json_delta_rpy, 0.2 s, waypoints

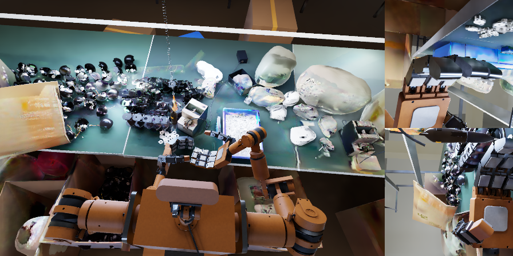R 465 -52 205, 36 83 42, 66 -55 52, 114, tips -130 -32 146, -227 -162 107, -204 -194 104, -175 -220 94. L 402 26 124, -23 -96 15, 60 -26 -76, 111, tips -132 43 140, -204 168 110, -179 197 109, -150 222 99. Camera -100 -12 1269, 52 2 -86, 8 -100 2

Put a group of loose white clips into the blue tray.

{"right": {"position": {"x": 1.6, "y": -13.3, "z": 2.9}, "rotation": {"roll": 0.4, "pitch": -0.4, "yaw": -2.5}, "thumb": {"thumb_x": -0.1, "thumb_y": -0.7, "thumb_z": -0.4}, "index": {"index_x": -0.1, "index_y": -0.1, "index_z": -0.1}, "middle": {"middle_x": 0.4, "middle_y": 0.4, "middle_z": -0.5}, "ring": {"ring_x": 0.5, "ring_y": 0.3, "ring_z": 0.4}}, "left": {"position": {"x": 0.0, "y": 0.1, "z": -0.1}, "grip": 0.91, "index": {"index_x": -0.2, "index_y": 0.1, "index_z": -0.3}, "middle": {"middle_x": 0.1, "middle_y": -0.3, "middle_z": -0.9}, "ring": {"ring_x": -0.1, "ring_y": 0.1, "ring_z": -0.1}}}
